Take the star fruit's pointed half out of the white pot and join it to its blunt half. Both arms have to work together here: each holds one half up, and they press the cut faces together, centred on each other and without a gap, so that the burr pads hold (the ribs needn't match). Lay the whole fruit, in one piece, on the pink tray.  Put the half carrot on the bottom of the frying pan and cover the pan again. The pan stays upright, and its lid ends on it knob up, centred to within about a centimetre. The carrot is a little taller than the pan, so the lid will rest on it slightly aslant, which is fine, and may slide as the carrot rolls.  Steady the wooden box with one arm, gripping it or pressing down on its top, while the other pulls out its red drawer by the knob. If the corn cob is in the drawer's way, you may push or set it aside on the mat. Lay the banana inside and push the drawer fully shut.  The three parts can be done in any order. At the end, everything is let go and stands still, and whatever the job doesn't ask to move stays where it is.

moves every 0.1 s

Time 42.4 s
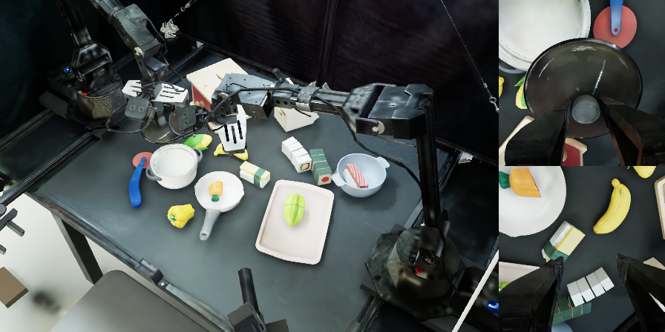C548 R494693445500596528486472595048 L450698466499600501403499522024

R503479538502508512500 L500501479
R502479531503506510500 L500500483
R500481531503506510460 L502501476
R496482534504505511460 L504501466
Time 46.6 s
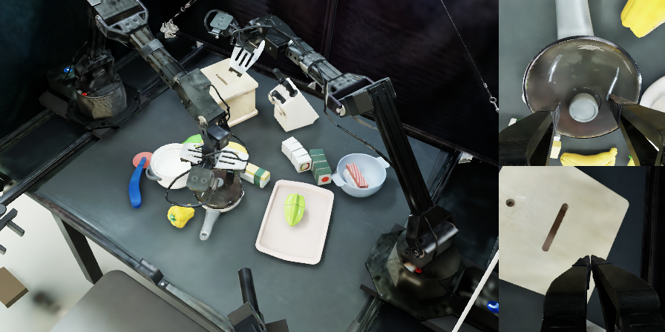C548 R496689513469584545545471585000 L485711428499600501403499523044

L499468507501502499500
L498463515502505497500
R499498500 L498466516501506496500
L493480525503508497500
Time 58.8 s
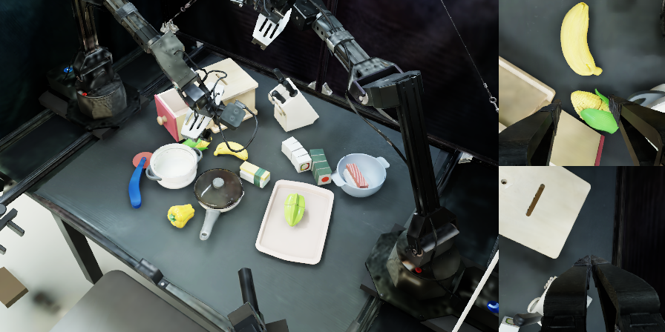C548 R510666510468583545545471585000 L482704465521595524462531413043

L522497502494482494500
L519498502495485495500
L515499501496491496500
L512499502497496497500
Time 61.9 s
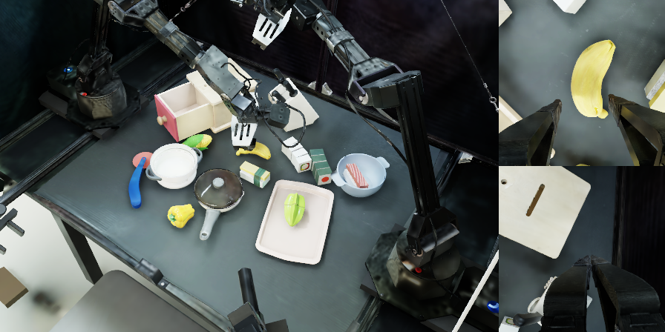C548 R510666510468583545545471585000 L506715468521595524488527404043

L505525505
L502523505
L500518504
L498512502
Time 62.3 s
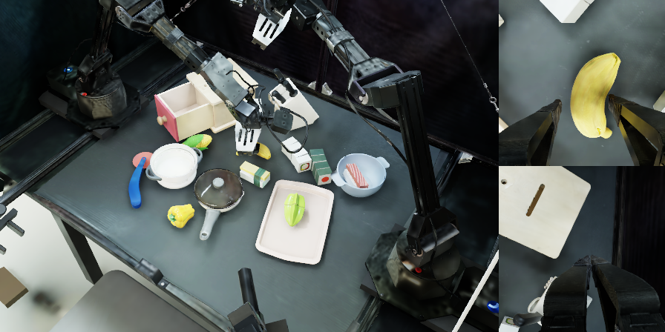C548 R510666510468583545545471585000 L508720468522595523487526404043

L497508503
L497507502
L496508502
L496507502
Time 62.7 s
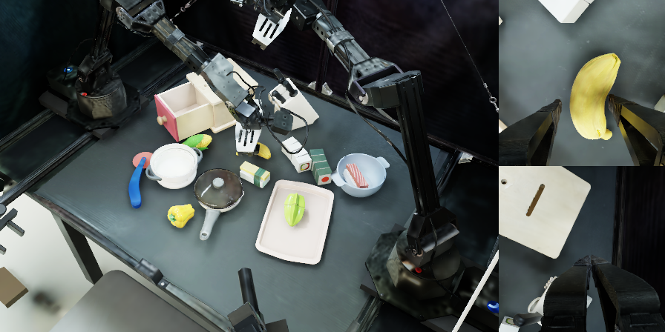C548 R510666510468583545545471585000 L508721469522595524487527404043

L497505502500500501460
L497504502500500501460
L497504502501500501467
L497503502500500501469
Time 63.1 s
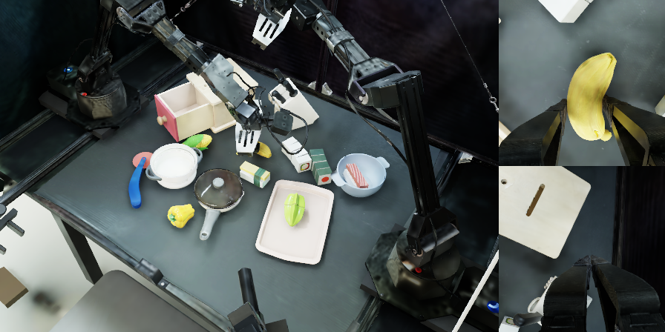C548 R510666510468583545545471585000 L508721469522595524487527404031

L498503502500500501469
L498503501500500501470
L497503501
L497503501
L497491500
L496480499
L491459498500499501490
L490440494499499500490
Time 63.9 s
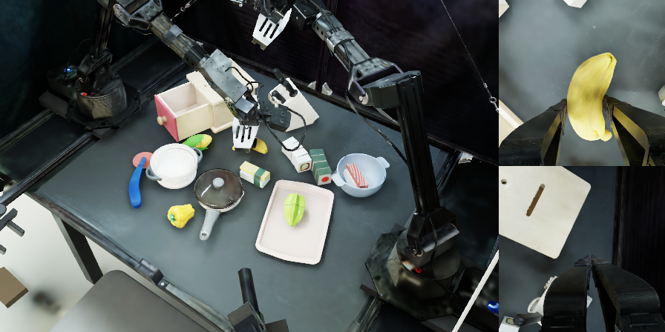C548 R510666510468583545545471585000 L505716470517595525488528405031

L480445491496497500490
L472458490494495501490
L465470491494495502490
L472481495496496502490
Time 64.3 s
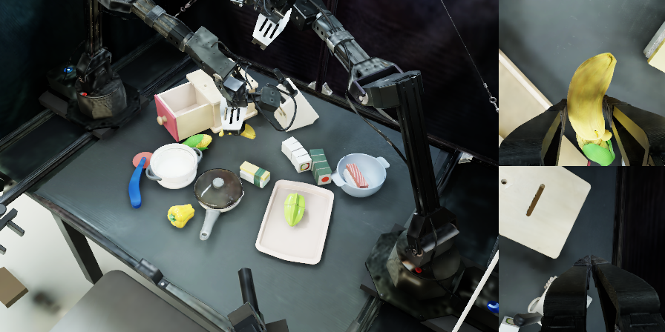C548 R510666510468583545545471585000 L496703469513597522493523403031

L471483496495496503490
L466483498494494504490
L460481500494493504490
L471485498496495503490
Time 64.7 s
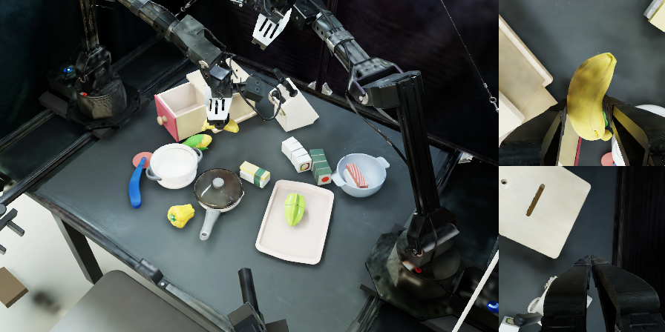C548 R510666510468583545545471585000 L485699470507598517500517401031

L473485503495495503490
L469485510494494505490
L466482516493492505490
L476487513495494504490
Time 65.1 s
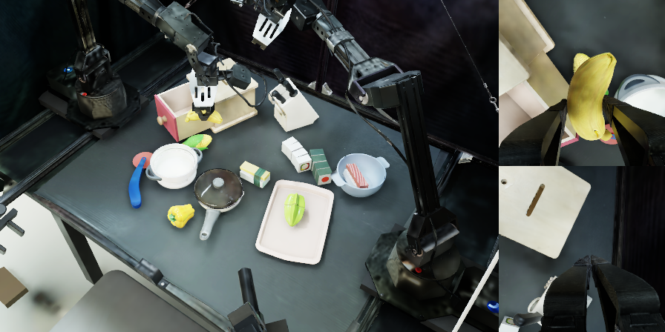C548 R510666510468583545545471585000 L475694473500599511508511401030

L481488518496494504490
L481487524495495505490
L479485531494493505490
L485488522496495504490
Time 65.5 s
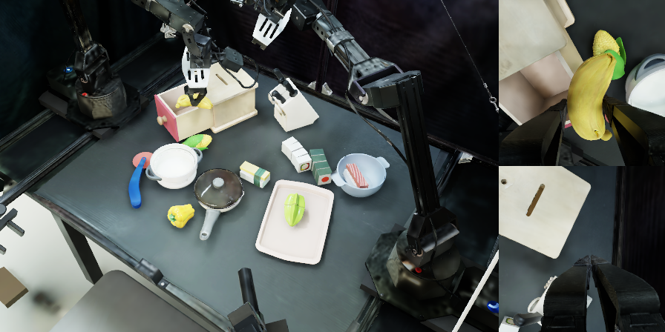C548 R510666510468583545545471585000 L468690483494600505516506401030

L487490520496496504490
L488491520496497504490
L488491521496496503490
L490492518497496503490
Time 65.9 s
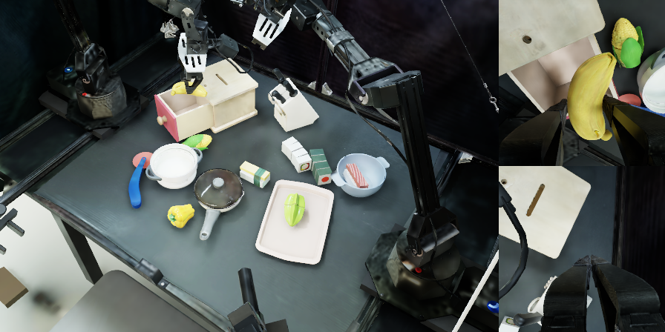C548 R510666510468583545545471585000 L465687490490599501521503402030

L492494513497498502490
L493495511498498502490
L496496507
L497499505498500502490
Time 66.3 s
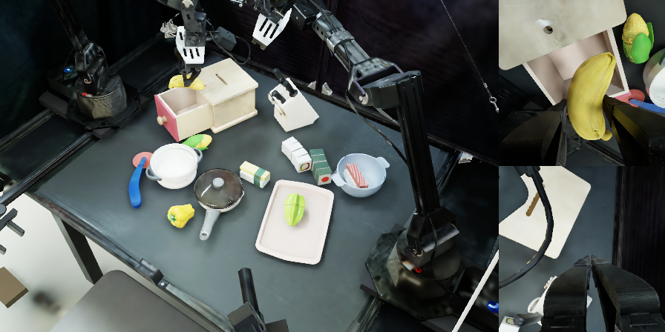C548 R510666510468583545545471585000 L463686494488599499524502403030

L496502504
L496503505498500502490
L496504505
L497503505499499501490
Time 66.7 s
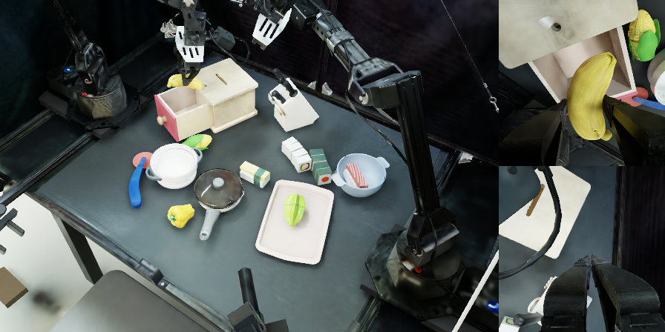C548 R510666510468583545545471585000 L462687496486599497525501403030

L498502503
hold
hold
hold
hold
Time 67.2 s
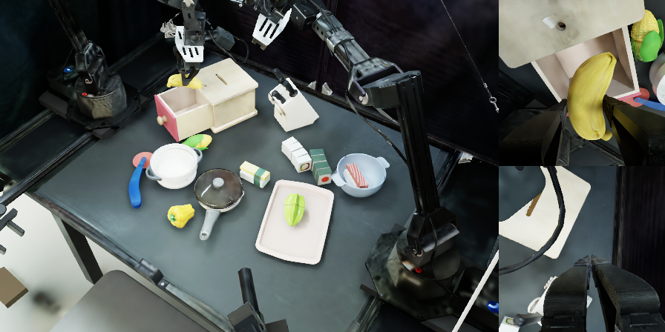C548 R510666510468583545545471585000 L461687497486599497526501403030

hold
hold
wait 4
L498507497
L496515493
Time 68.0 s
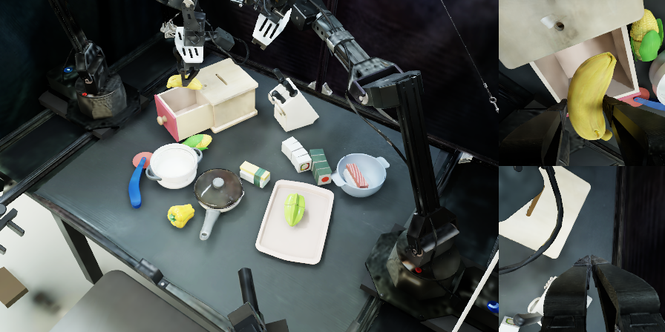C548 R510666510468583545545471585000 L461688497486599497525500403030

L496524494
L497529496
L498529498
L499528498
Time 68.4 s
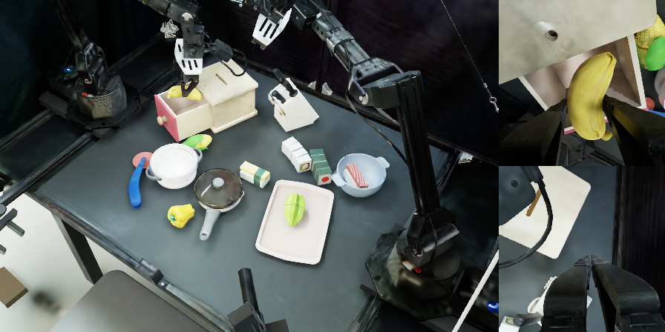C548 R510666510468583545545471585000 L460697496487599496525500403030

L499526499
L499524498
L499517498
L498516498
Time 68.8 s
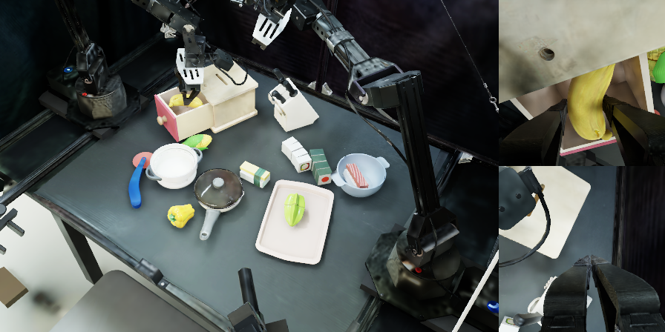C548 R510666510468583545545471585000 L461703496487599496526500403030

L498515499
L498515498
L497513498
L498512499
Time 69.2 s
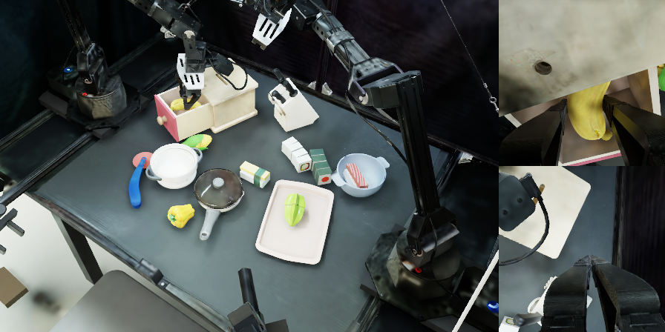C548 R510666510468583545545471585000 L461707496487599496526500403030

L498511499
L497512499
L498510498
L498507498
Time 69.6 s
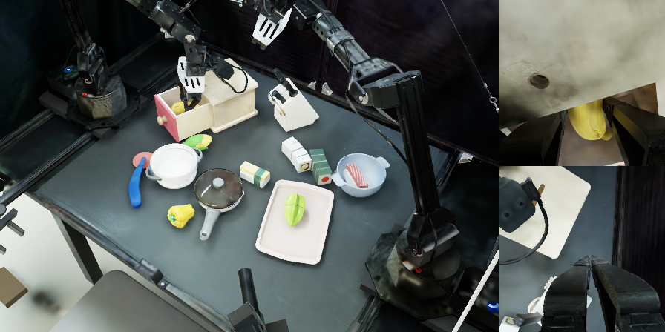C548 R510666510468583545545471585000 L461710496487599496526500403030

L497505498
L498504499
L498503499
L497504499500501501514
L499503499500501501510
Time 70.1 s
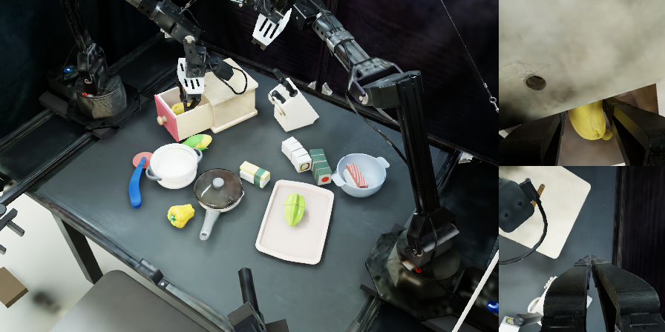C548 R510666510468583545545471585000 L460711495487599496526500403035

L498503500500500501508
L499502501
hold
hold
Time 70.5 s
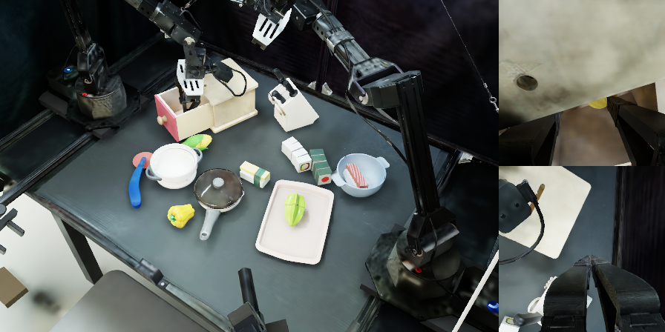C548 R510666510468583545545471585000 L460711495486599496525500403039

hold
hold
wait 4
L501489501
L500479501
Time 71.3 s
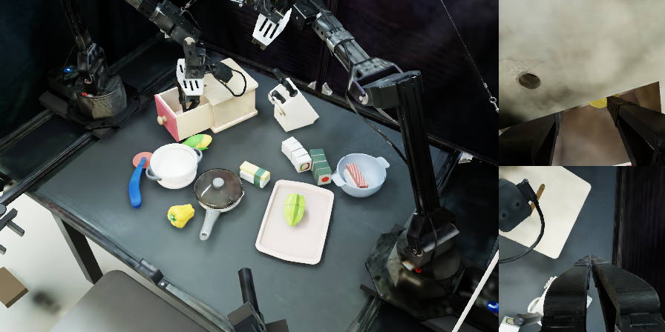C548 R510666510468583545545471585000 L459710495485599497525501403039

L501458499
L503442497
L495453491502496491500
L488471486505492485500
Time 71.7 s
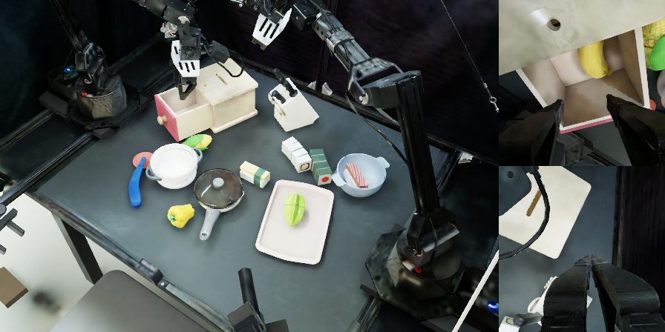C548 R510666510468583545545471585000 L458696495490599498530501405039

L482488481507491482500
L480498482507491482500
L480501483507491483500
L480502484507492483500
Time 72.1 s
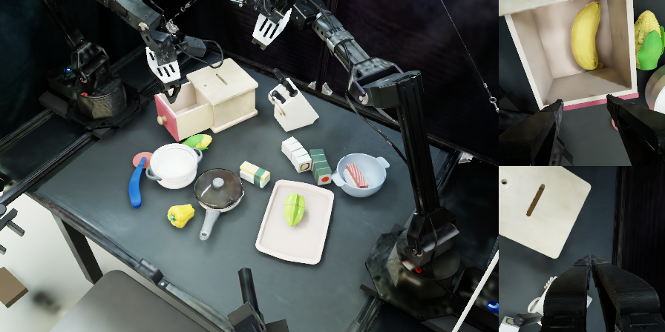C548 R510666510468583545545471585000 L451695489511599507544502410039

L480502485508493484500
L481502486508493484500
L483509488508494485500
L485516490508494486500
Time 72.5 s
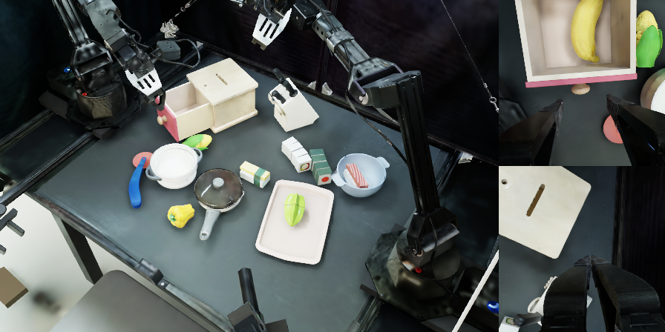C548 R510666510468583545545471585000 L444697484528594518555499417039

L494526497505497491500
L501535502503500496500
L506539506
L515531512
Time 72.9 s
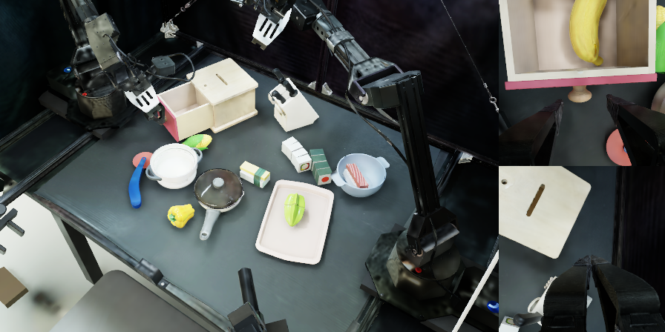C548 R510666510468583545545471585000 L444709484534592520556498417039

L523523517
L530512523
L532506524
L534502525
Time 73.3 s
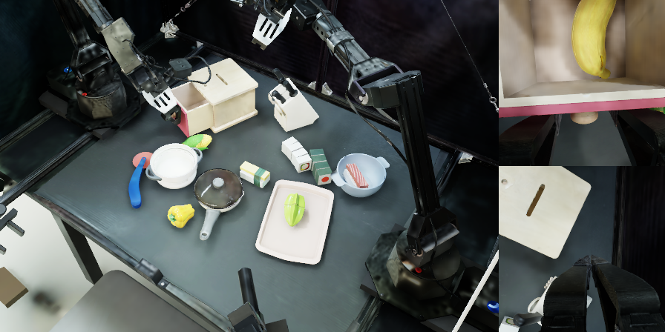C548 R510666510468583545545471585000 L454714491533592521556499417039

L536500524
L538498522
L538498521
L532498517
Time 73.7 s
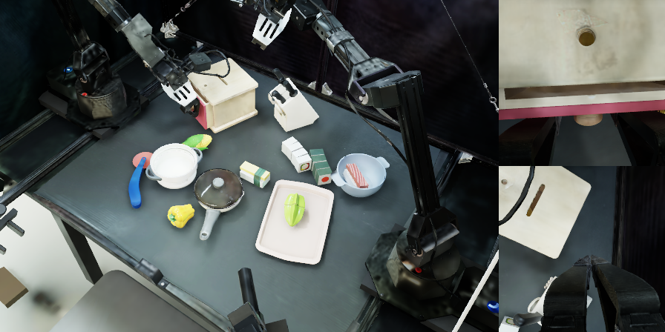C548 R510666510468583545545471585000 L465715499532592521556500417039

L527497513
L522496509
L520495508
L515494505
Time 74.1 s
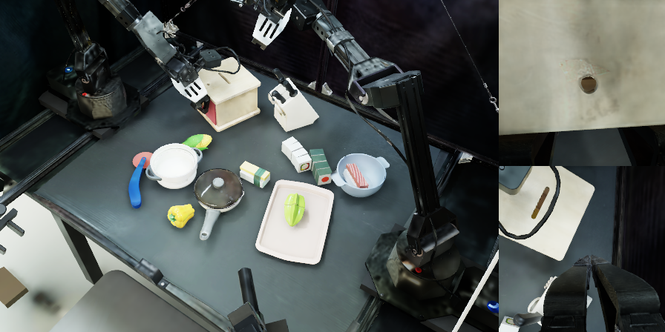C548 R510666510468583545545471585000 L471716503532592522556500417039

L510495502
L507496501
L507495500
L501492496
L495489493
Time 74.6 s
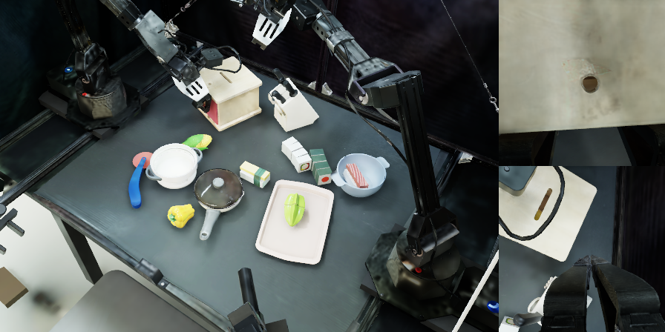C548 R510666510468583545545471585000 L471715503532592522557500418039

L485480485
L476474479
L472469479
L473467482
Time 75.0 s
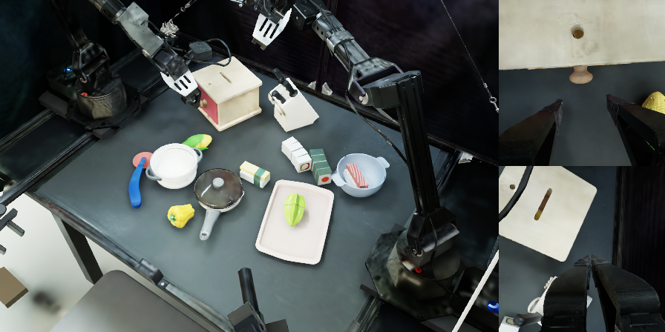C548 R510666510468583545545471585000 L464705498534592522556499417039

L478474487
L486479489
L495486492
L499492494
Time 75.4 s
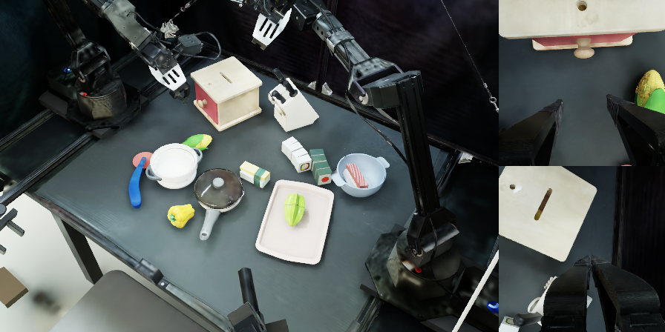C548 R510666510468583545545471585000 L459700495533592522557500418039

L501496496
L501497496
L501497496
L501497496
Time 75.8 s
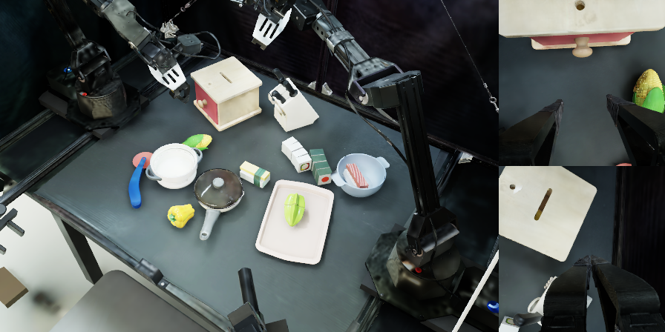C548 R510666510468583545545471585000 L459699495533592522557499418039

L501498498
hold
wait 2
R496507502498501502500
R492513503496503505500
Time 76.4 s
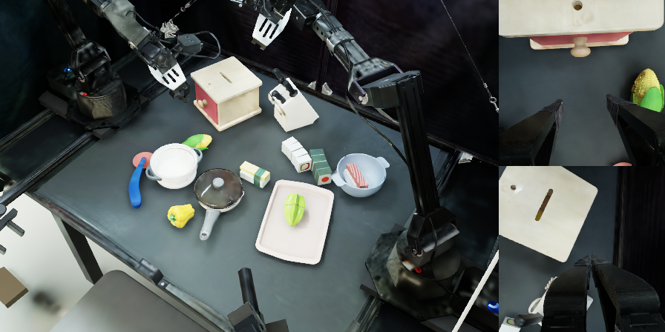C548 R509667510468583544546473585000 L459699494533592522557499418039

R486525506493507509500
R481533508491509511500
R484527508493507509500
R483527508492507510500
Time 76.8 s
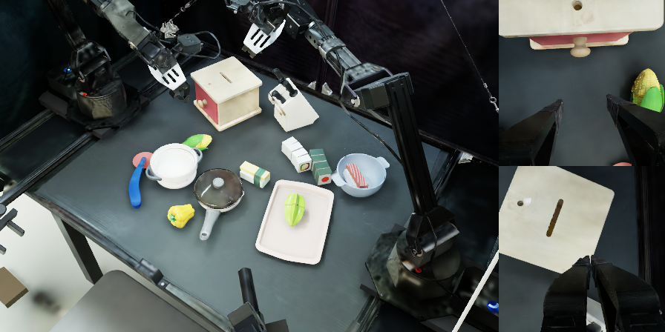C548 R503677512462584540555486582000 L459699494533592522557499418039

R481530509492509511500
R484526509493508510500
R484527510494506508500 L504505502500500497500
R482528512495505508500 L507510505500499494500
